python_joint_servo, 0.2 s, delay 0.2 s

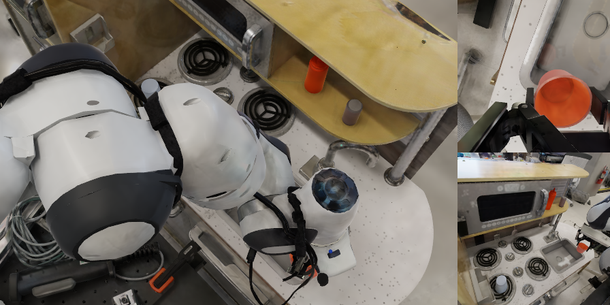R joints -17 52 -7 -109 13 159 33, 532 -239 64, -2 2 -100, 91 41 -1, 58. Camera 229 -361 1155, 29 32 -90, 74 -67 0
arm.servo_j([-0.291, 0.913, -0.116, -1.903, 0.224, 2.783, 0.583])
arm.gripper.move(0.058)

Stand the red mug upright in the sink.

arm.servo_j([-0.159, 0.906, -0.187, -1.933, 0.371, 2.796, 0.944])
arm.gripper.move(0.018)
